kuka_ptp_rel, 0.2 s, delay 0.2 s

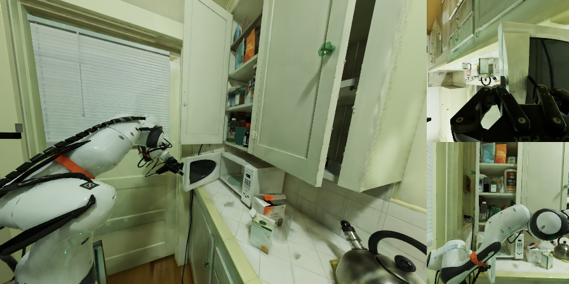R joints 38 50 20 -74 -63 70 140, 535 320 144, 28 -88 -39, 96 29 3, 41. Camera 59 -418 496, 71 69 -13, 70 -71 7

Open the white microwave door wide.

PTP_REL {A1 -0.16, A2 -0.34, A3 0.10, A4 -0.54, A5 0.00, A6 0.32, A7 0.40}
GRIP(3.2)
